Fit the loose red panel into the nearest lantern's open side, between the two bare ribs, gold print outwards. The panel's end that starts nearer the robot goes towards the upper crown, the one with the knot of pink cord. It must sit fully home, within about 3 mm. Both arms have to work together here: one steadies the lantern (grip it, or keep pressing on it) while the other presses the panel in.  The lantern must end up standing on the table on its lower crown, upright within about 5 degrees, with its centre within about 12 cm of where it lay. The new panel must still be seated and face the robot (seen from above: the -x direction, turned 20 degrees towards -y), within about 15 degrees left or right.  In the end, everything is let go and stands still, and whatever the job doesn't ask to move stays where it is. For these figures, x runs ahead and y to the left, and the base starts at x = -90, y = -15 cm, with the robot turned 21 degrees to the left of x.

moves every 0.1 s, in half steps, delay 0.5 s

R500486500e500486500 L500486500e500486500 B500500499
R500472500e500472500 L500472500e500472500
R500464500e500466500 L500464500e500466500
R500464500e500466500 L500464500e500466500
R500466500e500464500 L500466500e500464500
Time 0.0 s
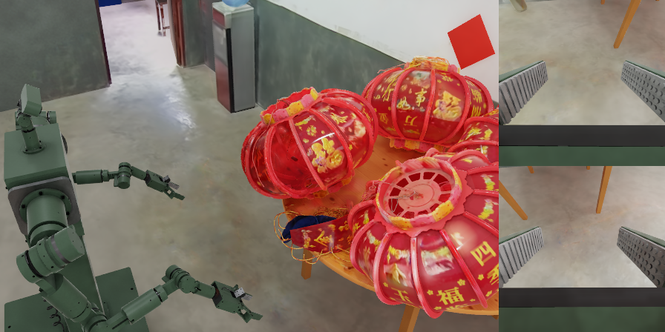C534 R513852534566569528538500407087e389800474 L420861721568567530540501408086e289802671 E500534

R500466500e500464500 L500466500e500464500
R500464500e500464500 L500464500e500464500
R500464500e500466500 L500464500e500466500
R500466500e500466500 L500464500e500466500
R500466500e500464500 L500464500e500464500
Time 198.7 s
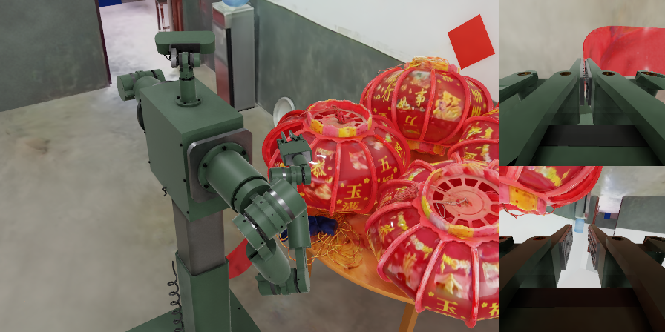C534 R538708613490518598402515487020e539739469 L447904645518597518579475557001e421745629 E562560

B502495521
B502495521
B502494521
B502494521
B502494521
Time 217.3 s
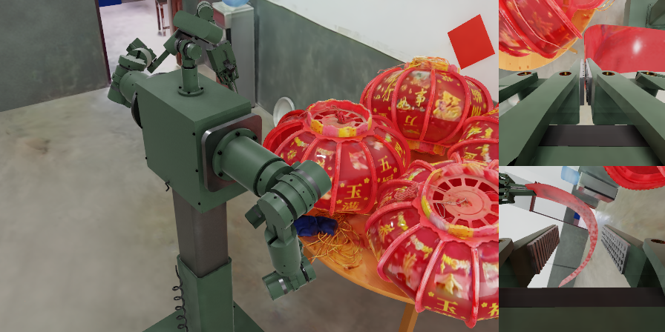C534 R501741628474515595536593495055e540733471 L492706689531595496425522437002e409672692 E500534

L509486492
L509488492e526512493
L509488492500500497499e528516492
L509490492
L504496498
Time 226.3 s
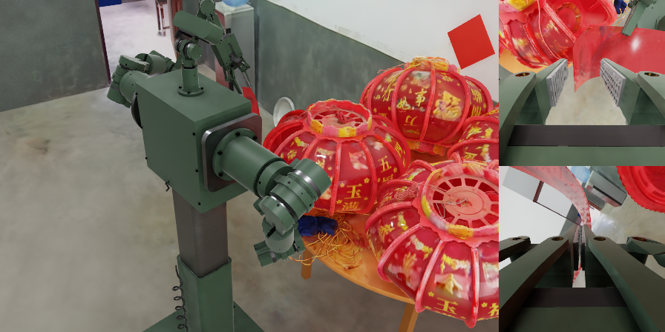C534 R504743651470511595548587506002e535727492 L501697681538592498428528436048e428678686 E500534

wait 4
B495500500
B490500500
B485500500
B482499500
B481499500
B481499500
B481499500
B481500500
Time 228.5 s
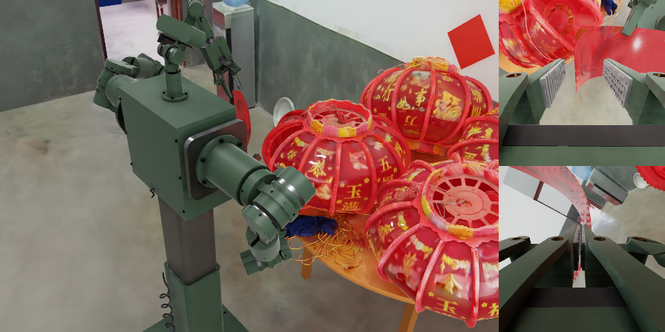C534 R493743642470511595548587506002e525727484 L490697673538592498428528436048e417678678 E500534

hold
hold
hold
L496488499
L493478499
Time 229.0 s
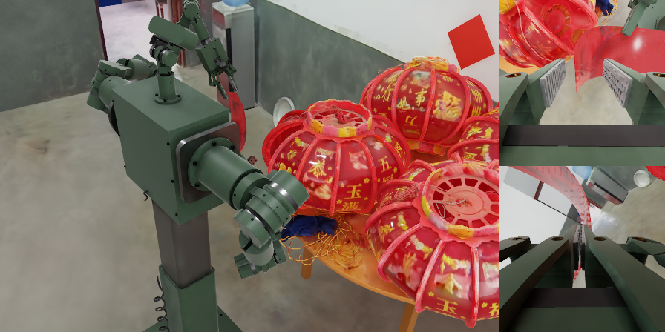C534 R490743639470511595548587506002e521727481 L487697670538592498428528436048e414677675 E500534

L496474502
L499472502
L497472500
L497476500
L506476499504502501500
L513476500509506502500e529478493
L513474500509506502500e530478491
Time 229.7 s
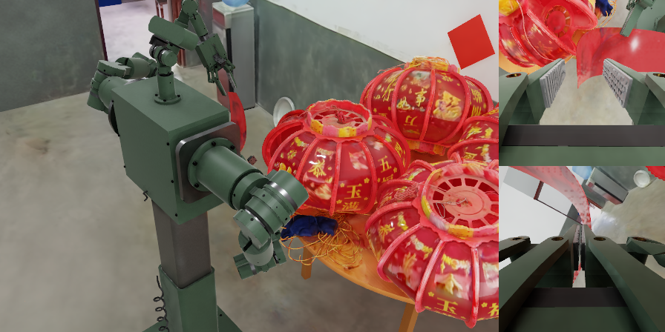C534 R490743639470511595548587506002e521727481 L486692670538592498428528436048e415674675 E500534

L511476499506506502500
L517482501510508503500
L523486501515510504500
L521486499513512506500
R495504496 L523488501513510506500e535484482
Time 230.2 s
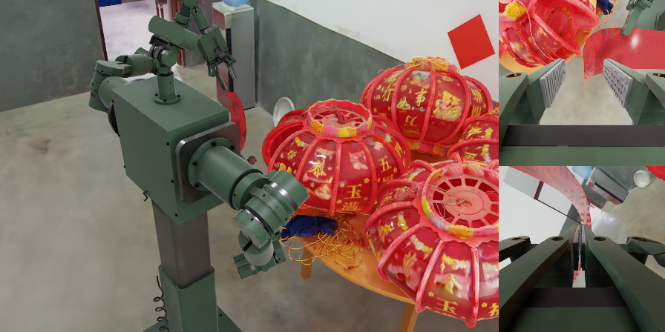C534 R490743639470511595548587506002e521727481 L487685670537593501425530441048e421668674 E500534

R491508495 L526492500513510506500e543494476
R489508494500498500499 L527494499512510505500
R491506495 L520494498509508502500
R493506496499498504499 L520496498507508504500
R489508494498498506499 L526498500509508505500
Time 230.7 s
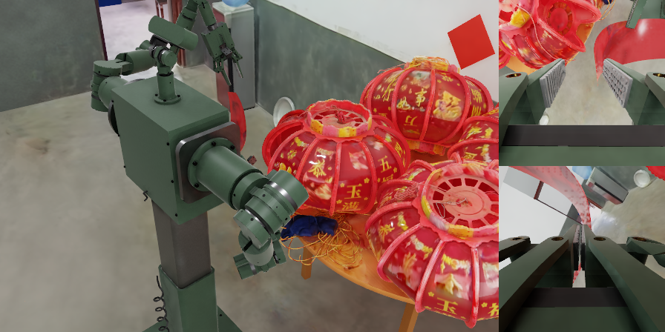C534 R489744639470511595549587506002e521727481 L492682671533594509419533451048e427663672 E500534

R489510494496500505499 L528498497510508503500
R488508493498500506499 L525498498510508503500
R488506493496498507499 L527500499510508503500
R489508494495500509499 L527500499510508503500
R491508495497500510499 L527500499509508505500
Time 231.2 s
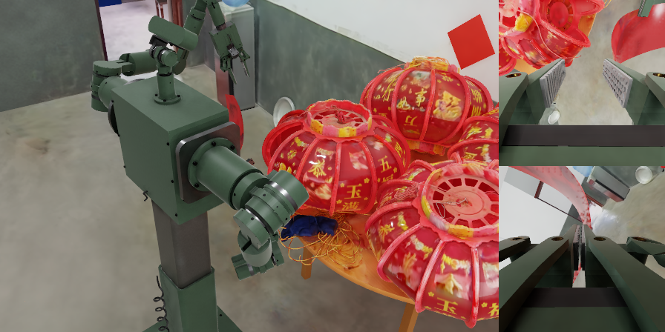C534 R487746637468511594547588506002e519727480 L499681671530594516414534462048e437662665 E500534

R488506495497500510499 L527502499507508504500
R493504496496500507499 L521502497506506502500
R491504495495500509499 L520502501507504504500
R491506495494502511499 L526502500509506502500
R488506495494502511499 L527502499507508504500
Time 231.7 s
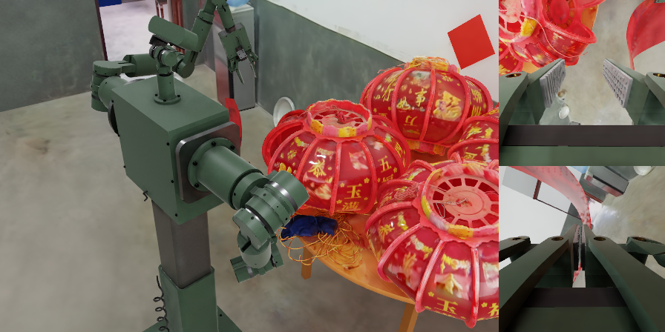C534 R483749636466512593539592502002e519728479 L507681671528593523410534473048e445663658 E500534

R488506495494500511499 L526504500509508505500
R490504497495500512499 L527504499509506502500
R491504495494502511499 L526504500507506504500
R488504495493502512499 L524504499507506504500
R490504497495500512499 L525504498507506504500
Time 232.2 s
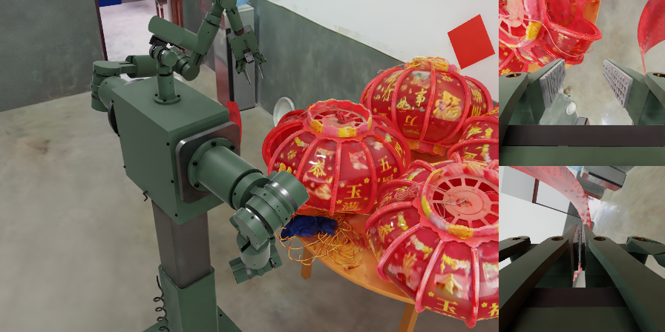C534 R481750635466513593531595498002e518728478 L513682672527592528408533480048e449663653 E500534

R490504497494500511499 L526506500507508504500
R490504497494502511499 L526506500509508502500
R494502498498500506499 L516502500506504502500e516508474
R493502496496500507499 L516504500505504504500e520508470
R493504496494502511499 L524508499506506502500
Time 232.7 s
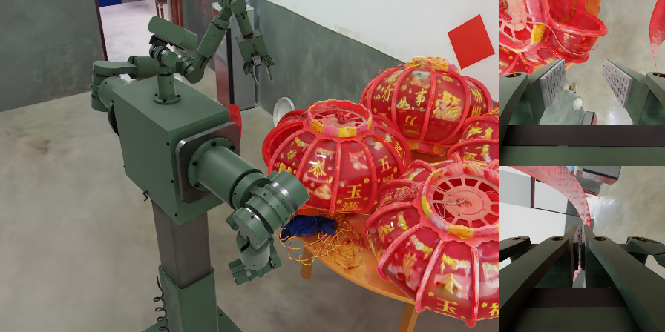C534 R478752633465515593519598492002e517728477 L521683672526590535405531490049e454663647 E500534

R490504497494502511499 L526508500507506504500
R490504497494502511499 L526508500507506504500
R490504497494500511499 L526506500509506502500e516506472
R493502496496500507499 L517504501506504502500e515510469
R494502498496502507499 L518506497503504503500
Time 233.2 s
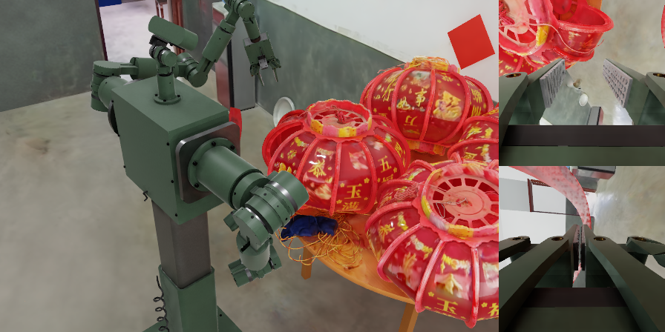C534 R476753632465516592511599487002e517729477 L527684672526588539404529497049e458664641 E500534

R491502498495502509499 L524508499507506504500
R490502497494502511499 L526508500507506504500
R490502497494502511499 L524508502507506504500e513506472
R490502497494500511499 L524506502507508504500e514510467
R494502498496500507499 L518508497504506501500
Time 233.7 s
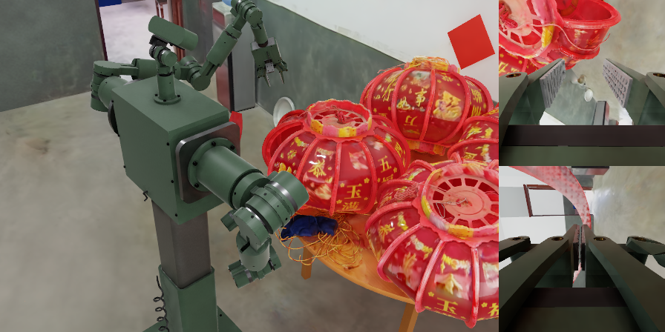C534 R474754632465518592503598482002e517729477 L533686673525587543404527503049e460665636 E500534

R496502499496502507499 L517508498506504502500
R491502498494502511499 L523510501507506504500
R490502497494502511499 L524508502507506504500
R491502495495502509499 L524508502507506504500e511504468
R490502497494502511499 L524508502509506502500e512508463
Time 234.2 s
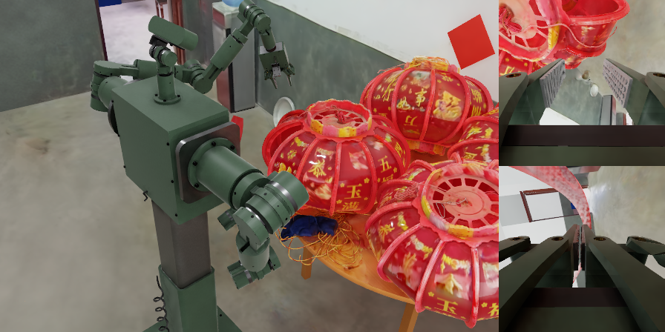C534 R472755631464519591493597477002e516729477 L540688673526584548403523511049e463665630 E500534

R493502499496500507499 L515510497504504501500
R494500498496500507499 L514508499505504504500
R494502498494502511499 L522510502507506504500
R491502498494502511499 L523508503507508504500
R490502497494504511499 L523510503509508505500e509502471
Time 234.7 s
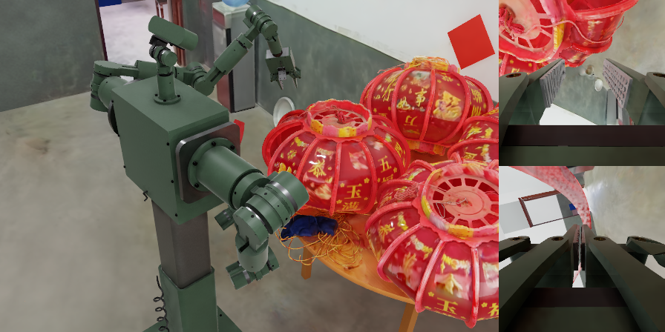C534 R469756630464521591483595472002e515729476 L546690674527580553404520518049e464666626 E500534

R491502498494502511499 L523508501510506503500e510504466
R491502498493502512499 L523514498507506504500
R493502496493504512499 L523512503507508504500
R491502495493502512499 L523512503509508505500
R493502496493502512499 L523512503510508503500e505502478
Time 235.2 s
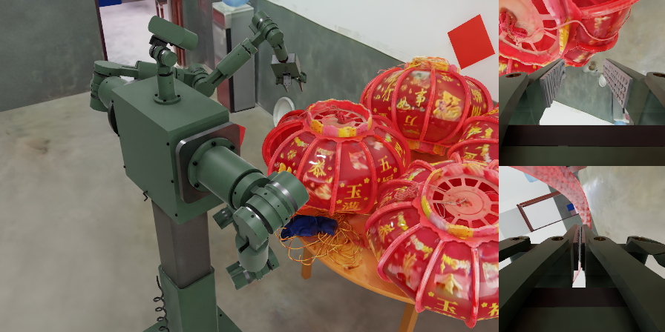C534 R467757629464522591475591468002e515729477 L552692675527577557404515525049e465666623 E500534

R496502499495502509499 L516506503506506502500e505506475
R491502498494504511499 L516512500506506505500
R491502495491504514499 L522514502510508503500
R491502495492504516499 L522514505510508503500
R494502498493504512499 L515512504507506504500
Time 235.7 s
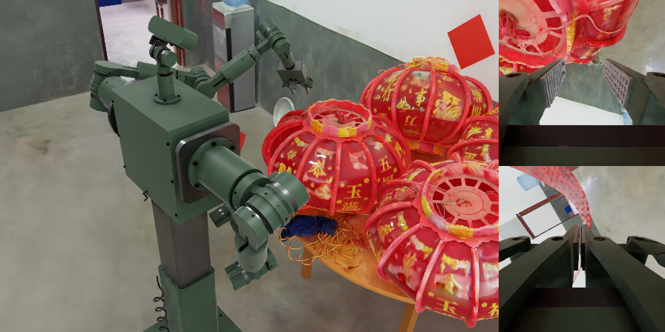C534 R465758629463524590463585462002e514729476 L559696676529573562406509534049e466666618 E500534

R493504496489504517499 L515510504509506505500
R491504495487506525499 L519514505513510506500
R492504494487508525499e479500493 L515510504510508503500e500514484
R492506494484510526499e477500494 L510510503506504502500e501508483
R494506495485510527499 L506506499
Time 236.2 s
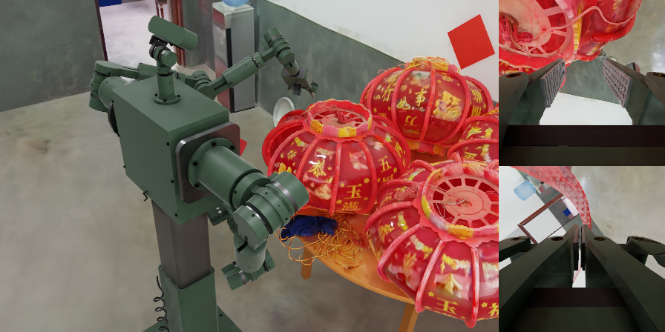C534 R463759628464527589453578458002e512729476 L563699677531569566408504540049e467667615 E500534

R497506495487508525499
R501506493485508527499
R502506494485510527499
R505508494485510527499e481500492
R508506494485510527499
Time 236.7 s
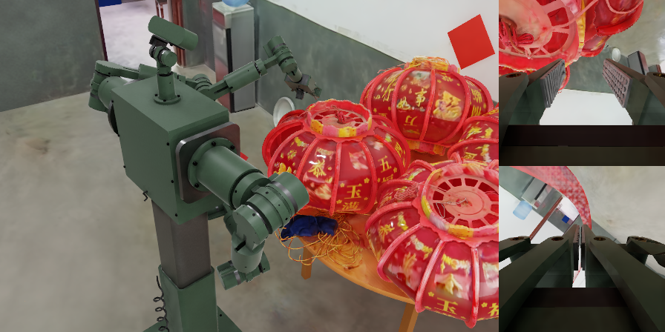C534 R461761626464530588433557453002e509729475 L567701678533564569411497545049e467669613 E500534

R514506493485510527499 Le502504488
R516506493487510525499 Le501504486
R516508493490510518499
R515506494494508513499
R515506494495506512499
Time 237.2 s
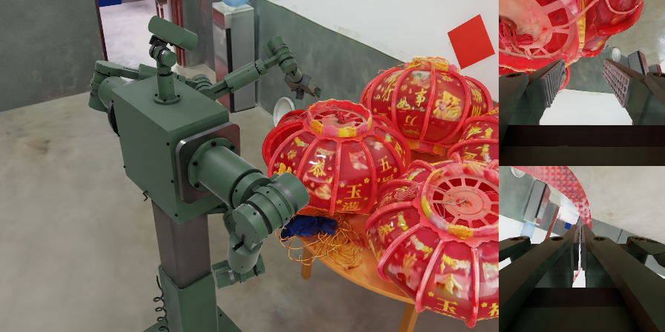C534 R463764624464533587417530454002e506730473 L567701678533564569411497545049e467669612 E500534

R511504496496504507499
R508504496
R511504496
R513504497
R511502499500502500499
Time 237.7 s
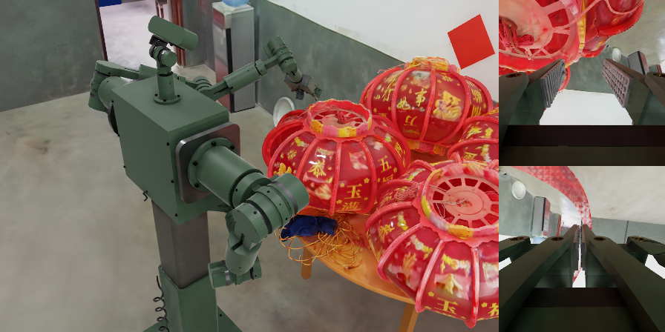C534 R467766622465534587409511459002e505730471 L567701678533564569411497545049e467669611 E500534

R510502498
R508502496
R508502496500502500499
R507502498 Le502502488
R506502499 Le502502488
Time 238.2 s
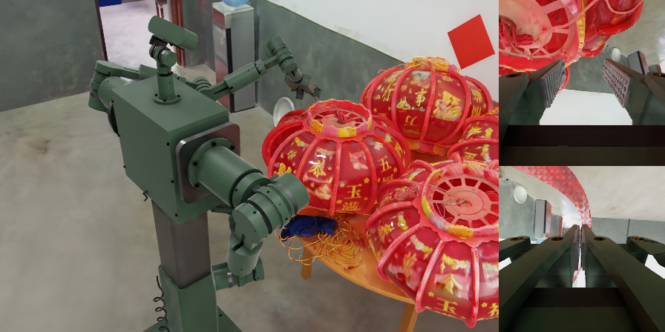C534 R470767622465535587409510460002e506731470 L567701678533564569411497545049e467669611 E500534

R506502499
hold
R503500500
R506500499500502500499
R506500499
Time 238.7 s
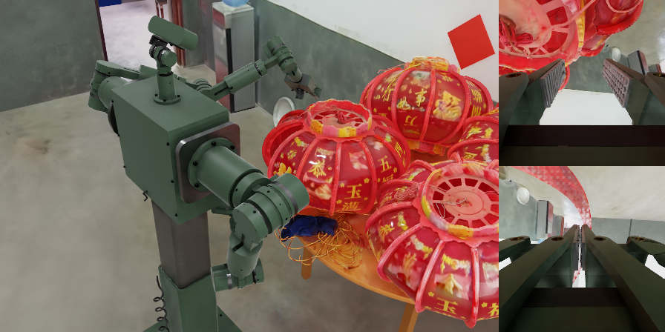C534 R472768621466535588408510461002e506731469 L567701678533564569411497545049e467669610 E500534

R503500500
R504500498
R504500498
R504500498
R504500498
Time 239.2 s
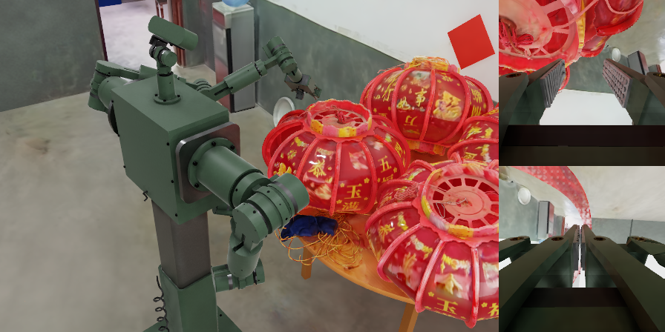C534 R473768621467535588408510462002e507731468 L567701678533564569411497545049e467669610 E500534

R506500499
R504500501
R503500500500502500499
R503500500
hold
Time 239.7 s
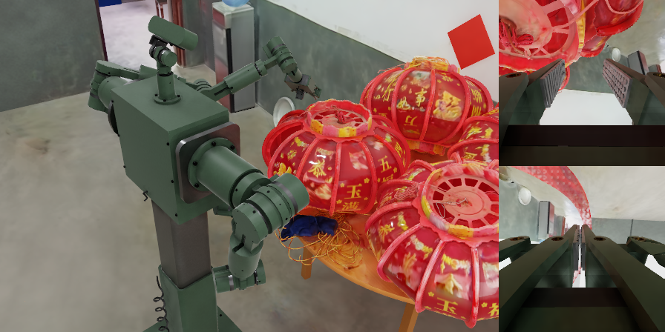C534 R474769620467535588408510462002e507732468 L567701678533564569411497545049e467669610 E500534

hold
hold
hold
L503510505
L505520512
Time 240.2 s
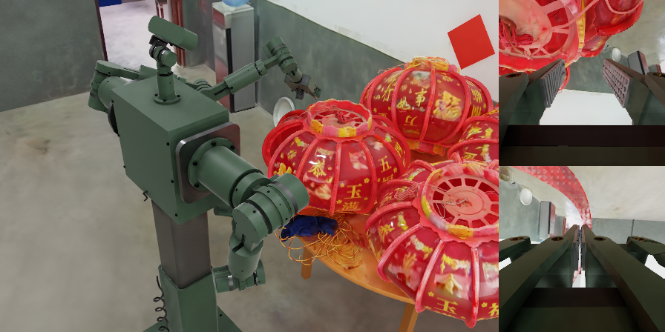C534 R475769620468535588408510462002e507732468 L567701678533564569411497545049e467669610 E500534

L504522514
L504516511
L504516511
L505520512
L504520511
L502516510
L504516508500500500496
L502514507
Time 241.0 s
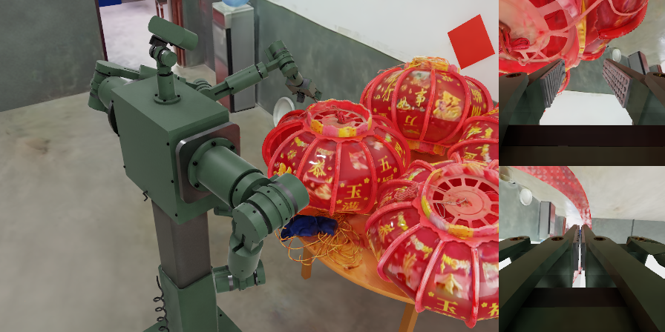C534 R475769620468535588408510463002e507732468 L569708681533564569411497545049e467669611 E500534

L501512506
L502514504
L502512504
L502508504
L502508504
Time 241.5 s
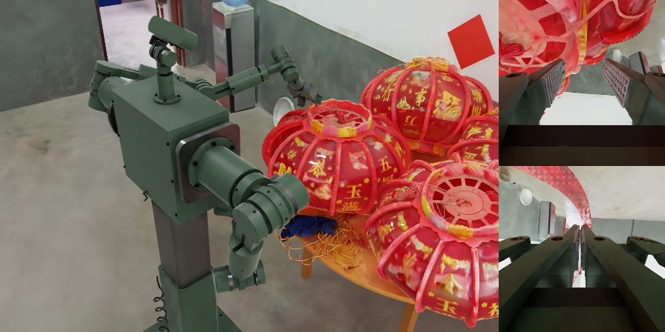C534 R475769620468535588408510463002e507732468 L569712683533564569411497545045e467669612 E500534

L500508503
L500506503
L500506503
L500504503
L500504503e503502490
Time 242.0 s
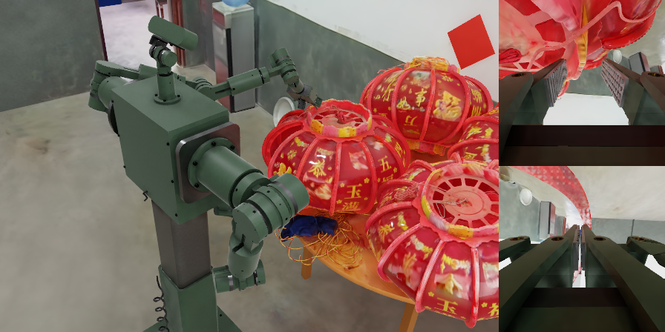C534 R475769620468535588408510463002e507732468 L570715684533564569411497545045e467668613 E500534

L500504503e502502488
L500508497
L500504500
L502504501
hold
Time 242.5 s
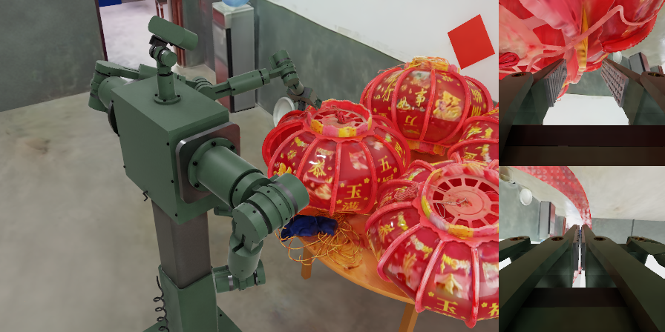C534 R475769620468535588408510463002e507732468 L570717685533564569411497545045e467668613 E500534

L499502502
L500504503
L502504501
L502502501
L499502502
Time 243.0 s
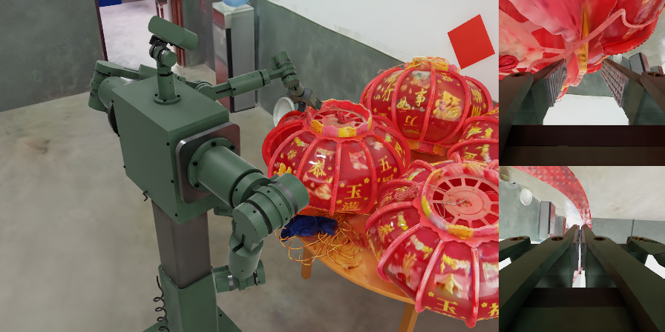C534 R475769620468535588408510463002e507732468 L570718685533564569411497545045e468668612 E500534

L499502502
L500506500
L500502503
L500498503
hold
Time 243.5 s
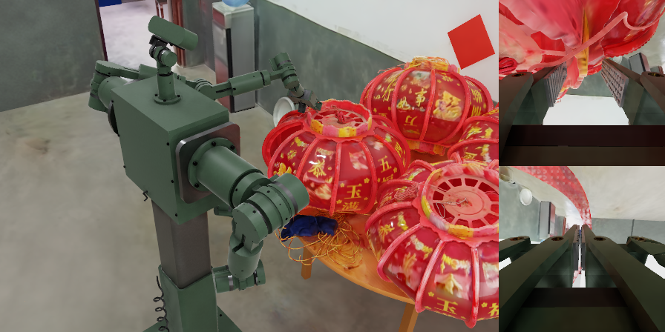C534 R475769620468535588408510463002e507732468 L570719686533564569411497545045e468667612 E500534

hold
hold
L500498500500500500460
L500498500500500500460
L500500500500500500469
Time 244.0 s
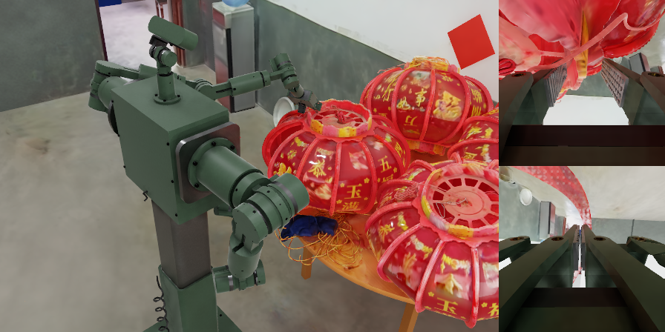C534 R475769620468535588408510463002e507732468 L571720686533564569411497545045e468667613 E500534

L500500500500500500489
L500498500500500500489
L500500500500500500489
hold
hold
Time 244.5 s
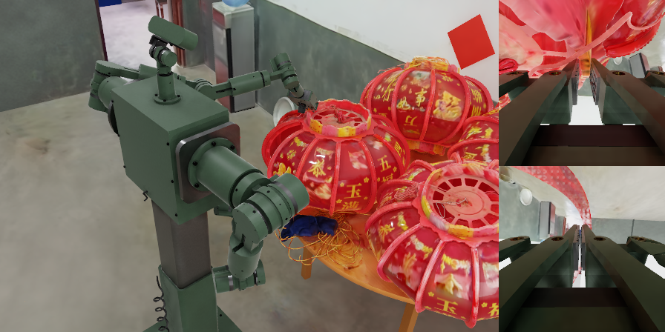C534 R475769620468535588408510463002e507732468 L571720686533564569411497545012e468668612 E500534

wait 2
L498496499
L498494499
L493496502
L489494504500496500490
L486498504500494500490e499504494
L482494506500494500490
L478500505500492500490
L475498505501492498490
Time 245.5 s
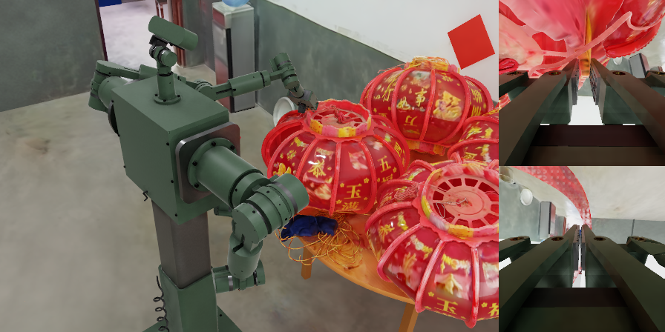C534 R475769620468535588408510463002e507732467 L570720685532565569411497545012e468669612 E500534

L485498503
L486500504500496500490
L476498507500494500490
L482498506502494501490
L485500503500494500490e498502506
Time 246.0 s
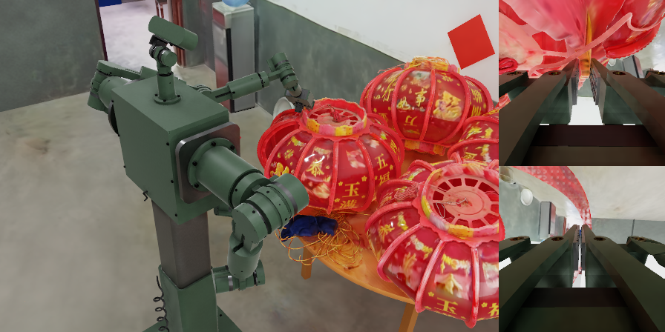C534 R475769620468535588408510463002e507732467 L564719687528565571408497539012e467673611 E500534

L482496503500494500490
L481496508
L491496505500498500490
L492500504500496500490
L487498503500494500490
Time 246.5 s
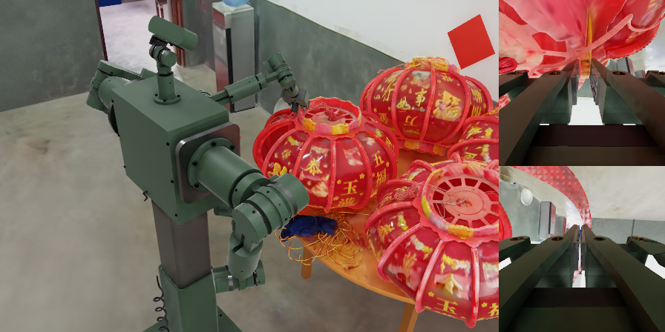C534 R475769620468535588408510463002e507732467 L559720688524565572406497533012e466677610 E500534

L486498504
L489496504503496500490
L493498502
L493498502
L490498502500498500490
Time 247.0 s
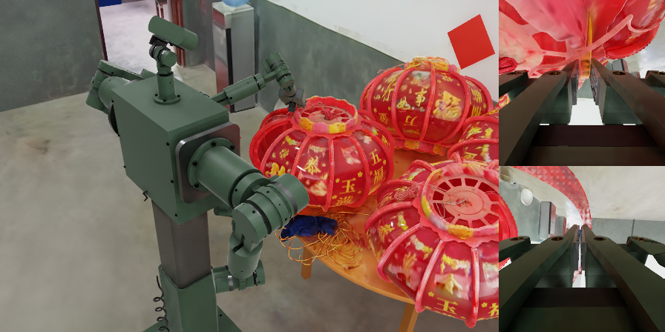C534 R475769620468535588408510463002e507732467 L555720689521565573404497529012e465679610 E500534

L490498502e500498510
L493496502500498500490e498498512
Re497506497 L493496505
Re497512497 L495496503500498500490
R498506499 L496500502
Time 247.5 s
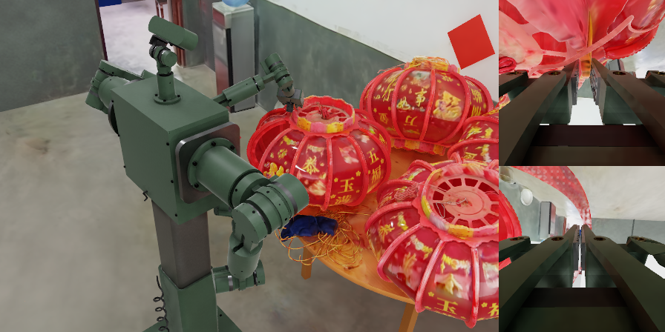C534 R475769620468535588408510463002e507732467 L553720689519565574404497527012e465681610 E500534

L496498502500498500490
L496498502
L496498502501498498490
L496500502
L496500502
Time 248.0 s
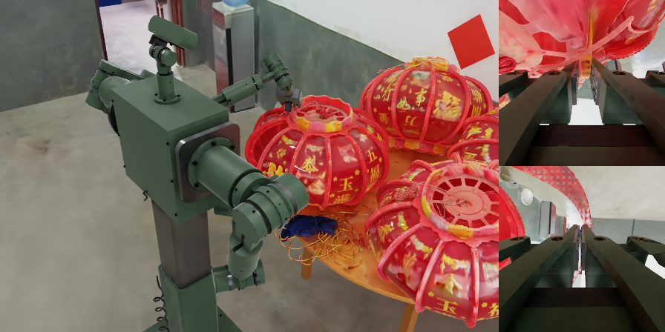C534 R475769620468535588408510463002e507731467 L551719690517565574403497525012e464681611 E500534

L496500502500498500490
L496500502
L496500502
L496500502502498501490
L499502502
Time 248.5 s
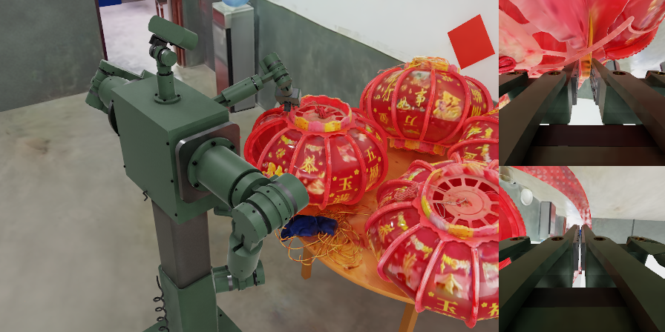C534 R475769620468535588408510463002e507731467 L549719690516565574403497524012e464682611 E500534

L502502501
L500502500
hold
hold
hold
